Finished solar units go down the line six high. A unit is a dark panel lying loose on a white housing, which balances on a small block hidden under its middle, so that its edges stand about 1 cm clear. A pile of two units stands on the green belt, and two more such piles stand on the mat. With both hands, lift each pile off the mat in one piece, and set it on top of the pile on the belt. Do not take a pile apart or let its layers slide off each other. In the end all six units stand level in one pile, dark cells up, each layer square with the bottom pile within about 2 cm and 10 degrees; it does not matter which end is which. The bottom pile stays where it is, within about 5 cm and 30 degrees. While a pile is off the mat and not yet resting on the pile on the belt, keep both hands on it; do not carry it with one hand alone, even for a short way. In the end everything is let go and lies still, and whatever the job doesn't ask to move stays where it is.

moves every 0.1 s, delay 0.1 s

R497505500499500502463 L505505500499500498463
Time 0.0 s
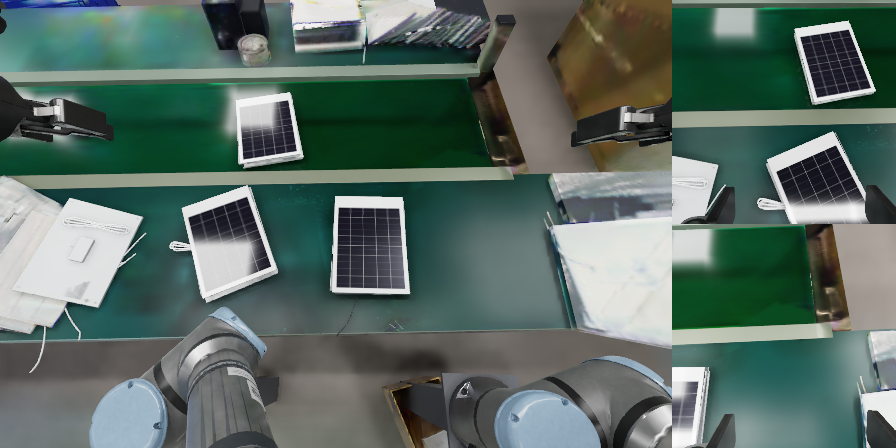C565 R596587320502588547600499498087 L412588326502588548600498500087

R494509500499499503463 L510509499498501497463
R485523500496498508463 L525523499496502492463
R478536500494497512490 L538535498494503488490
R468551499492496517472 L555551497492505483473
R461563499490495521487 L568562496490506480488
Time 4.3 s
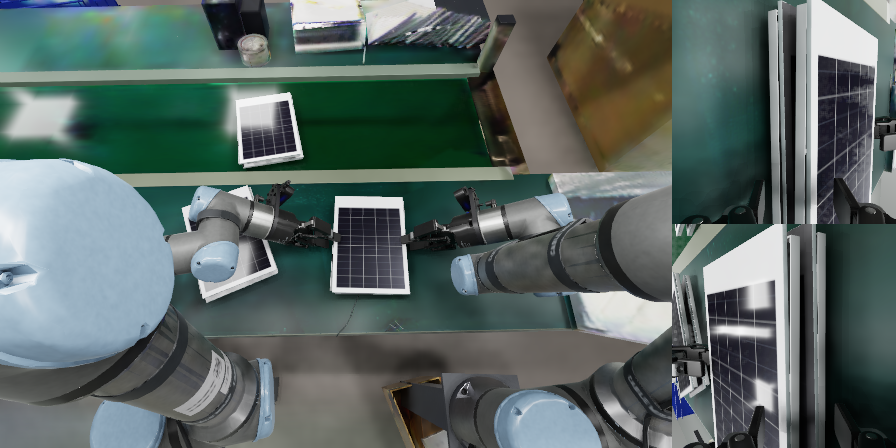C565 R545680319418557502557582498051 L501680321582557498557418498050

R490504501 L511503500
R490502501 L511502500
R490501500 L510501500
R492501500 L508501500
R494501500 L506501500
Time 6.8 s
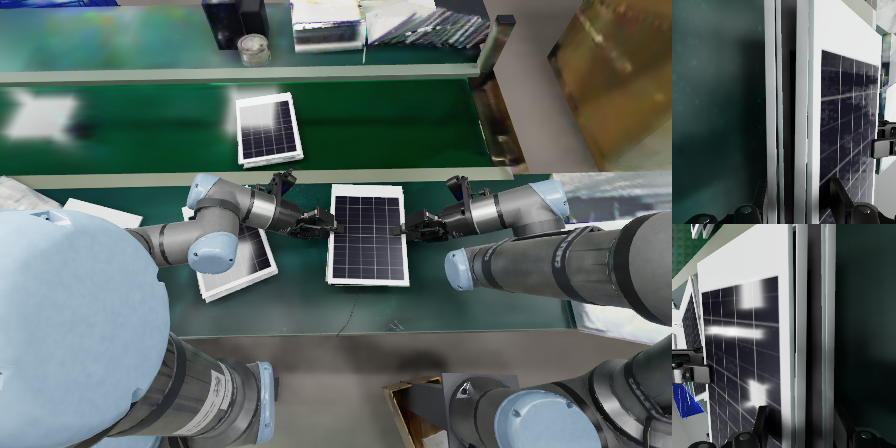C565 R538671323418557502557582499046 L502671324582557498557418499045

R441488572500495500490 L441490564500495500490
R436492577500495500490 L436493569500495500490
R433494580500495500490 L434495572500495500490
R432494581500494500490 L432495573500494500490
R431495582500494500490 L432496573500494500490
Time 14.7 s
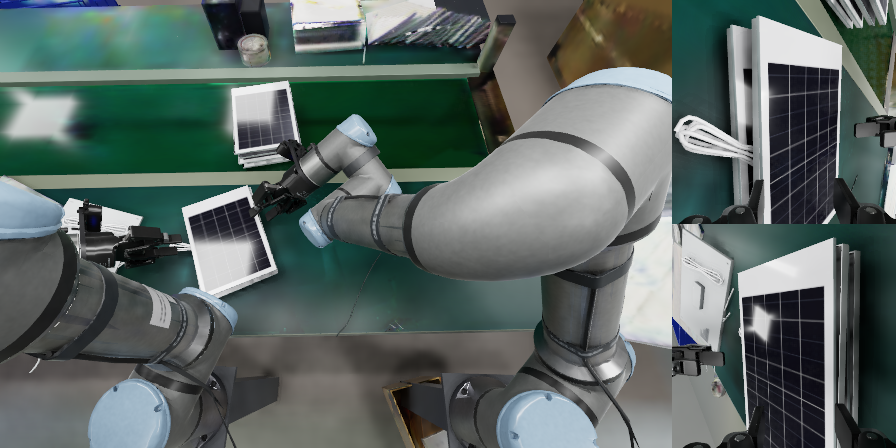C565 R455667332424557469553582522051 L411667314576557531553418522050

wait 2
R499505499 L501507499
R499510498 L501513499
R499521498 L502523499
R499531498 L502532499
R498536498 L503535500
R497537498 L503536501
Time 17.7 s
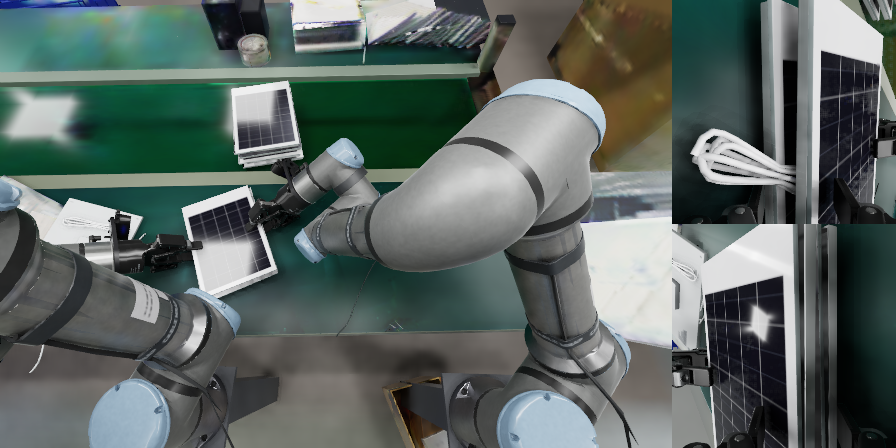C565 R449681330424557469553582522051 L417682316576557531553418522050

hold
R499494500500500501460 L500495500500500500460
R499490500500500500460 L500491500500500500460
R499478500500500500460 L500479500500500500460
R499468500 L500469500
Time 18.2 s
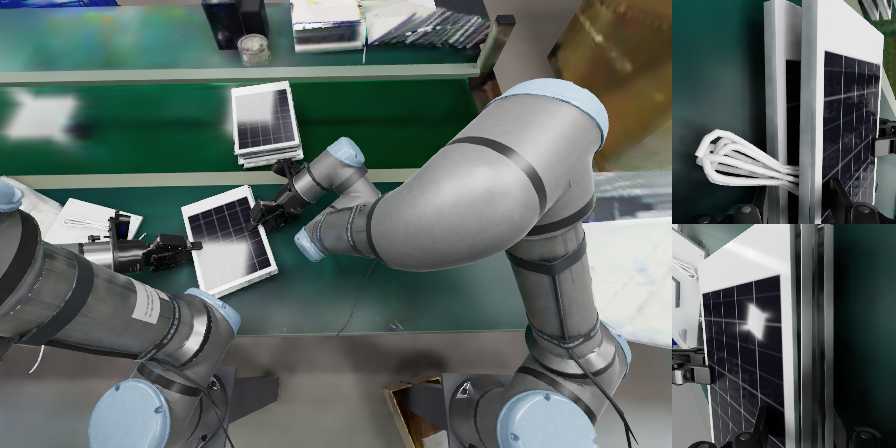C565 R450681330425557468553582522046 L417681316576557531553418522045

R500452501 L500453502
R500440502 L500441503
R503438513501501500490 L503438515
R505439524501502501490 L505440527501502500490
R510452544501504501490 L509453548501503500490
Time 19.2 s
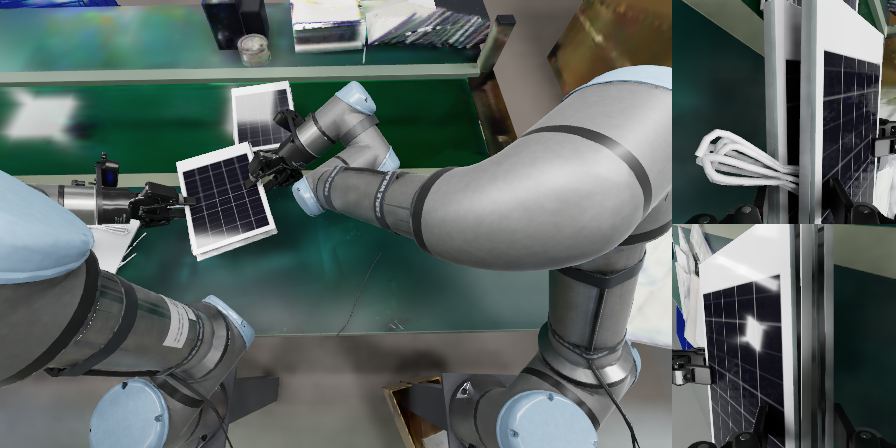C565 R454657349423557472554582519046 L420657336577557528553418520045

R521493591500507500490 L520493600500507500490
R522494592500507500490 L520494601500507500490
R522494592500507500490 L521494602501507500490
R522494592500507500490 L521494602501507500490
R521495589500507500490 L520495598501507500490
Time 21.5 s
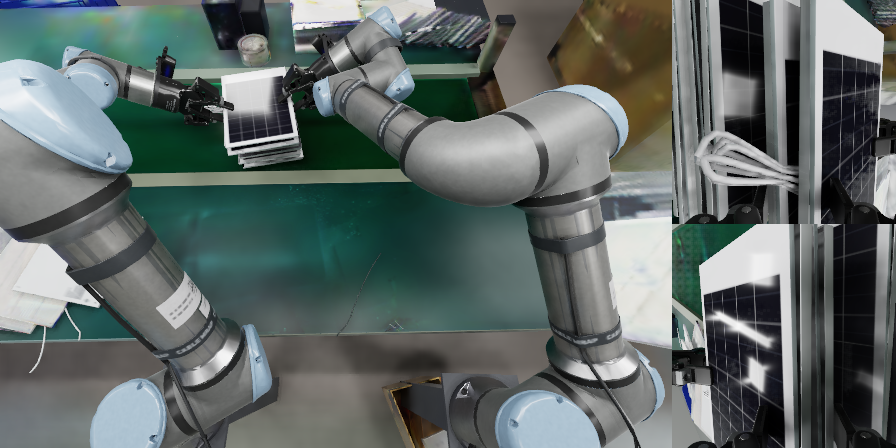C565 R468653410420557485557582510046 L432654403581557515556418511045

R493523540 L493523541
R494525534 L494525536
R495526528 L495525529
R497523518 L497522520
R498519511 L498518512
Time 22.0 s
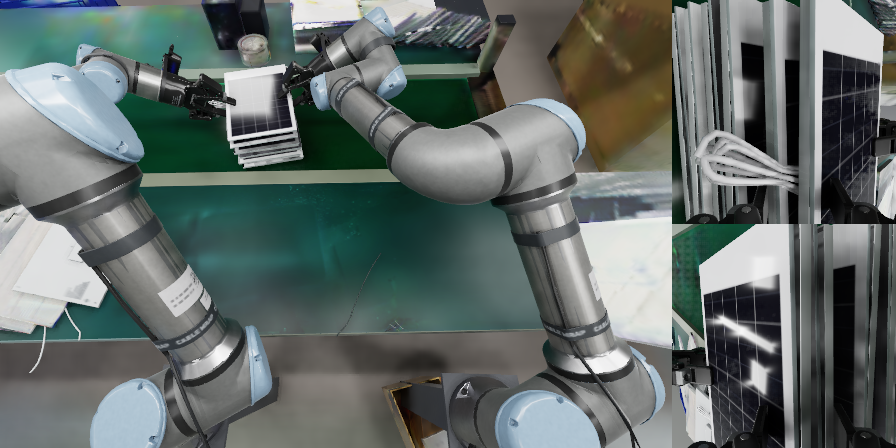C565 R466660420420558485557582510046 L430661413581557515556418510045

R499513506 L499512507
R499508503 L499507504
R499504502 L499503503
R499502501 L499501502
hold
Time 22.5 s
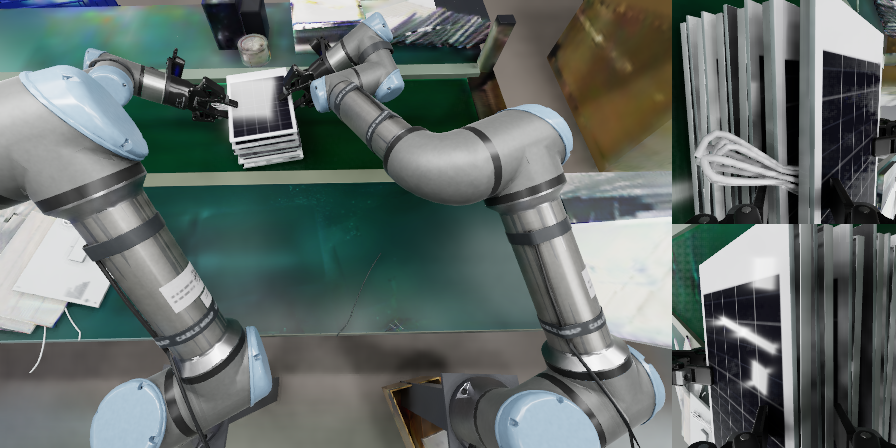C565 R466664422420558485557582510046 L430664415581557514556418510045

hold
hold
hold
hold
R500500500500501500514 L500499500500501500514
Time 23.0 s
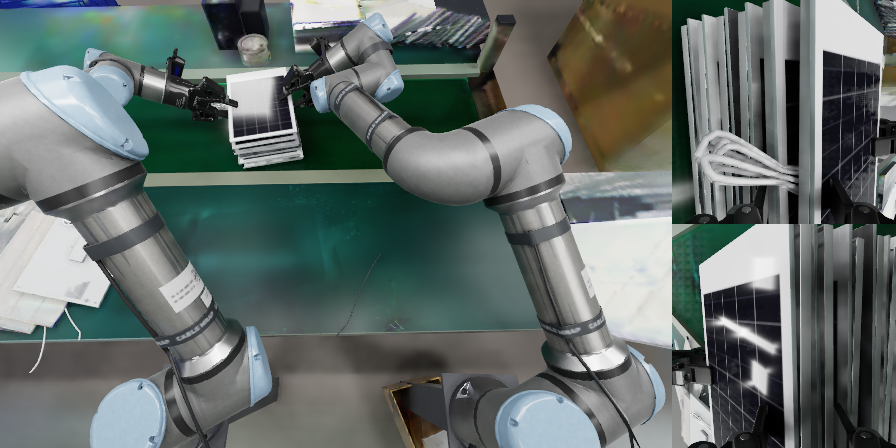C565 R465664422419557485557582510046 L430665416581557515556418510045

R501500500500501500505 L499499500500501500506
R505499500500500500505 L496499499500501500506
R509499501500500500505 L492499497499500500506
R518492502500500500505 L484492495499500500506
R526483503501500500495 L476486491
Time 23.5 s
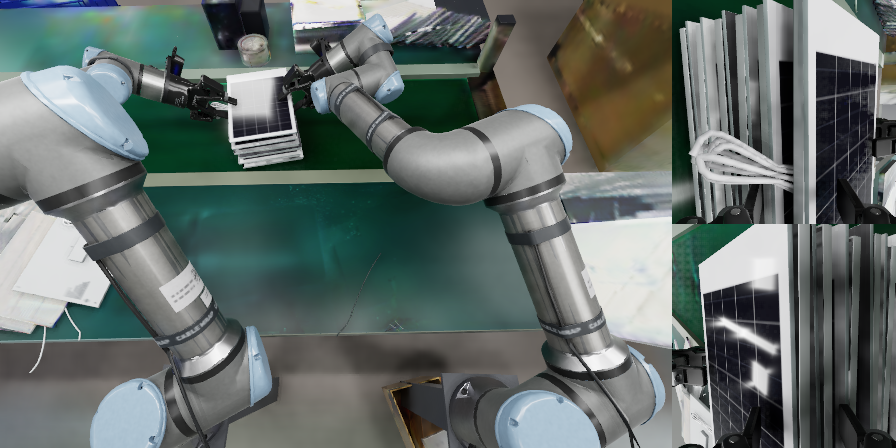C565 R466664422419557486557582510054 L429664416581557514556418509052

R533469500 L470471486
R538456496 L467457482
R536451494 L469452480
R534449492 L473451480
R527457493500500500536 L479459483500500500536
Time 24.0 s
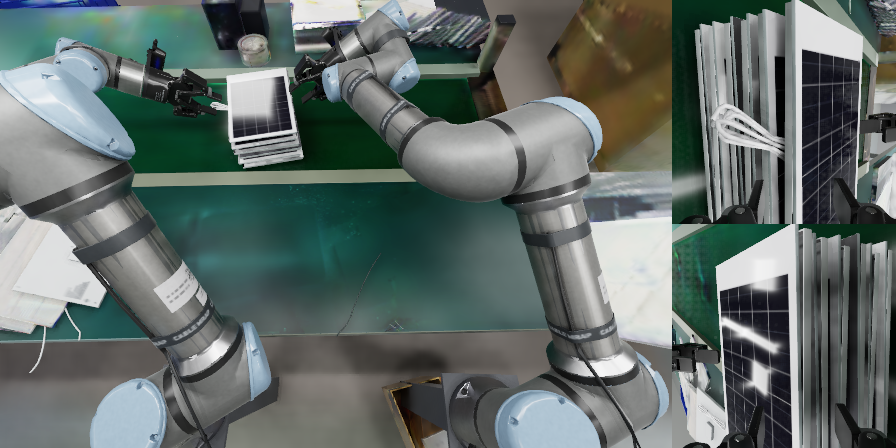C565 R475655422419557486557582510051 L421655412581557514556418510050

R520466494500500500537 L485468486500500500536
R513477496500500500536 L490479491500500501536
R508486498500500500536 L494487494500500501536
R505492499500500500528 L497493497500500501527
R503495500500500500513 L498497498500500500512
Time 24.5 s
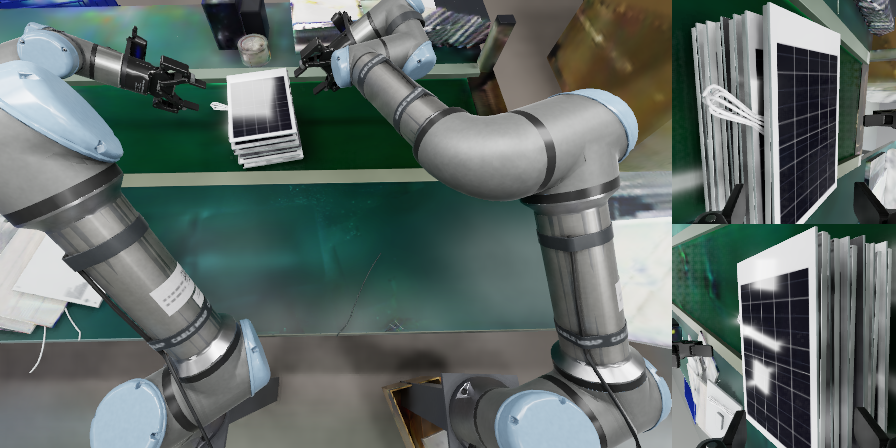C565 R480646420419558486557582510081 L417646409581557514556418510081

R503497500 L499499498
R502498500 L499499499
R502498500
hold
hold
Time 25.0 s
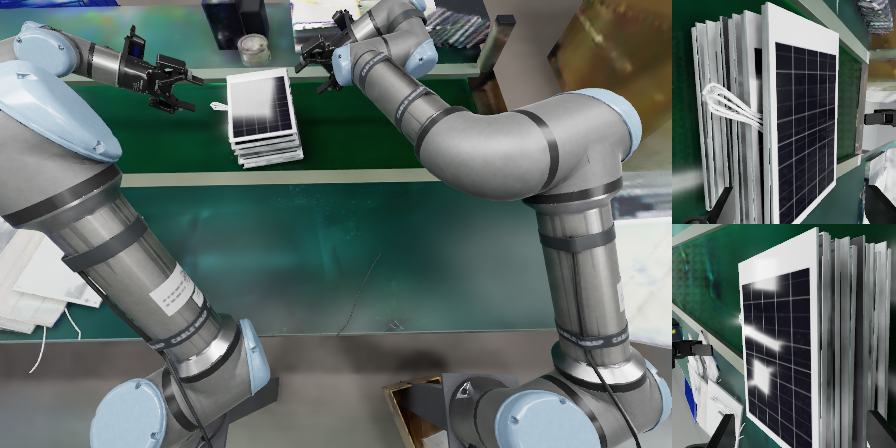C565 R481645420419558486557582510087 L416646408581557514556418510086

hold
hold
hold
hold
hold
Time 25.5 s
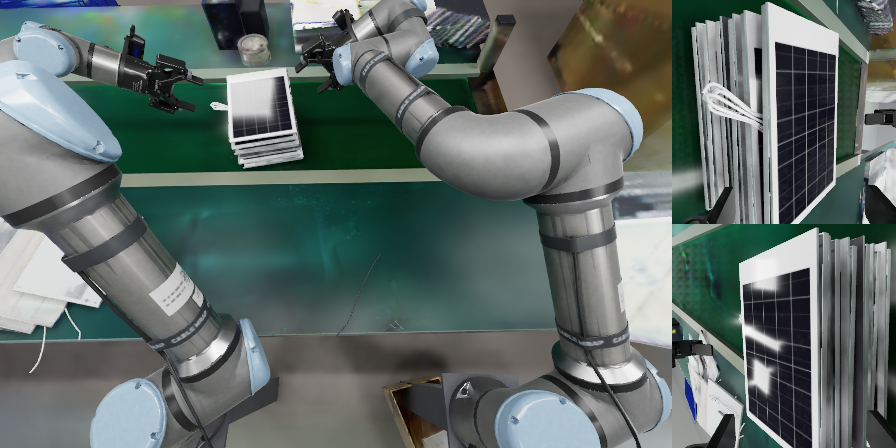C565 R481645420419558486557582510087 L416646408581557514556418510086

hold
hold
hold
hold
hold
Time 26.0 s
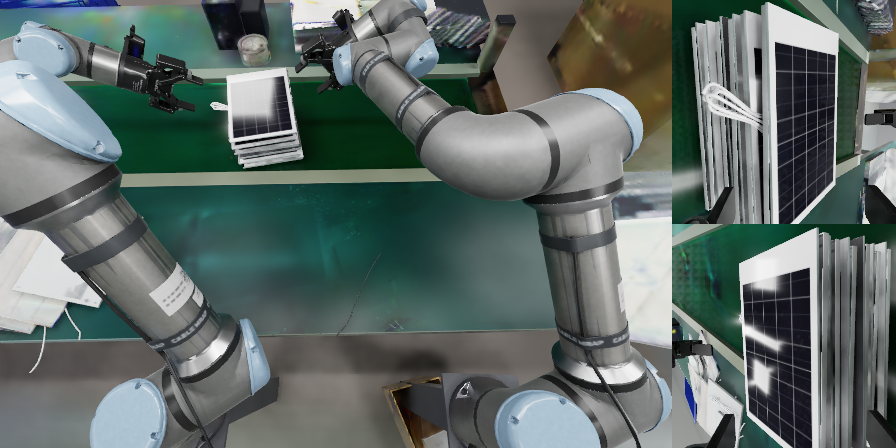C565 R481645420419558486557582510087 L416645408581557514556418510086

hold
hold
hold
hold
hold
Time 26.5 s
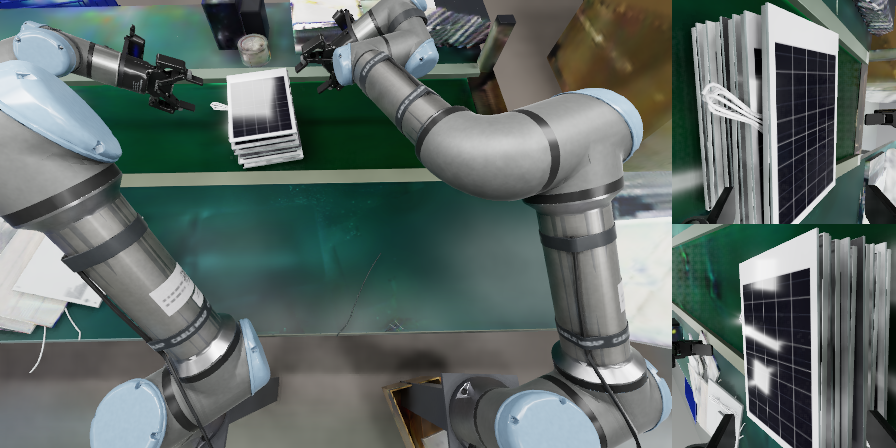C565 R481645420419558486557582510087 L416645408581557514556418510086

done
